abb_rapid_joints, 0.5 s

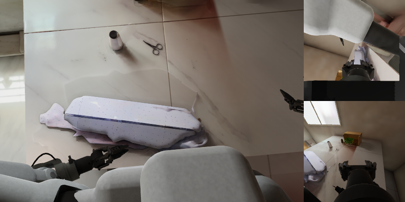R joints 41 -55 -66 123 55 -33 -52, 293 -448 219, 74 33 -59, 39 -92 -2, 89. L joints 120 23 -3 -129 44 3 -54, 145 108 99, 27 -93 -23, -40 11 -91, 33. Camera 113 19 1175, 17 -2 -98, -9 -100 0
T_ROB_R: MoveAbsJ [40.9,-54.6,-65.8,123.4,55.1,-32.6,-52.0], vmax, fine, tool0;
T_ROB_R: g_MoveTo 89.4;
T_ROB_L: MoveAbsJ [120.3,23.2,-2.5,-129.4,44.0,2.5,-54.3], vmax, fine, tool0;
T_ROB_L: g_MoveTo 33.3;

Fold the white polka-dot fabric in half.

T_ROB_L: MoveAbsJ [114.7,30.5,5.8,-129.9,41.2,1.0,-61.2], vmax, fine, tool0;
T_ROB_L: g_MoveTo 34.4;
